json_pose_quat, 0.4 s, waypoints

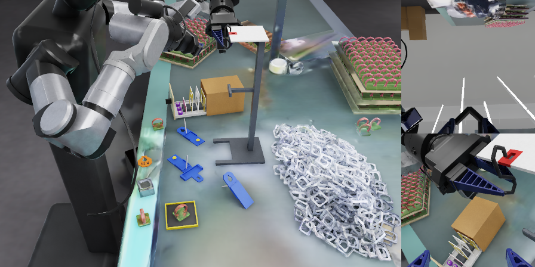R 382 -47 525, 44 82 -36, 72 -56 -40, 62. L 488 35 465, 2 -97 -26, 100 2 2, 24. Camera 384 -1032 962, 1 78 -63, 100 -2 -1
{"right": {"position": [0.382, -0.047, 0.525], "rotation": [0.390, -0.783, -0.256, -0.411], "gripper": 0.062}, "left": {"position": [0.488, 0.035, 0.465], "rotation": [0.440, 0.560, 0.562, -0.420], "gripper": 0.024}}

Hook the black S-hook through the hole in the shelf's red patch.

{"right": {"rotation": [0.391, -0.782, -0.256, -0.412], "gripper": 0.061}, "left": {"position": [0.496, 0.035, 0.463], "rotation": [0.442, 0.558, 0.561, -0.423], "gripper": 0.011}}
